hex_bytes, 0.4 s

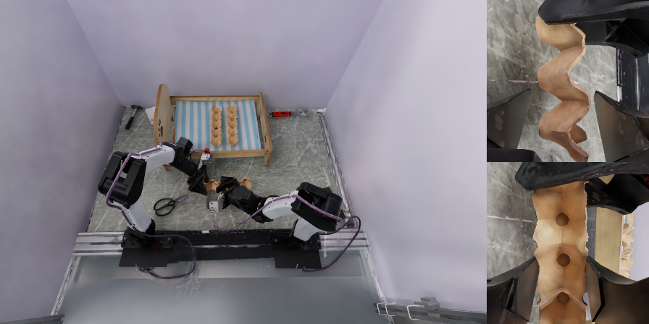R -35 891 413, -73 37 57, -6 -87 49, 51. L -103 903 405, 81 51 -27, 0 -47 -88, 76. Camera 974, 5 86 51, 100 -6 0

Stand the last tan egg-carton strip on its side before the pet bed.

80080080080080080072C8047FC8028028068032A6
